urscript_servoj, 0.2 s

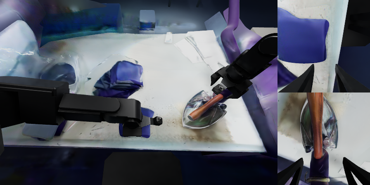R joints -80 54 107 -94 -13 63 19, 485 -317 191, 1 0 -100, 84 55 1, 74. L joints 49 -26 -99 109 48 0 -79, 346 49 114, -5 1 -100, -100 -1 5, 39. Torso joints 20. Base. Camera 218 25 636, 50 0 -87, 0 -100 0
servoj([-1.3908, 0.9474, 1.8710, -1.6435, -0.2228, 1.0965, 0.3389]) # right
rq_move(67) # right
servoj([0.8467, -0.4531, -1.7330, 1.8969, 0.8318, 0.0069, -1.3811]) # left
rq_move(156) # left
set_torso([0.020])
set_base([0.000, 0.000, 0.0000])

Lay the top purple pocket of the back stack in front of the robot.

rq_move(64) # right
servoj([0.9420, -0.4655, -1.7376, 1.9495, 0.8980, 0.0167, -1.4083]) # left
rq_move(153) # left
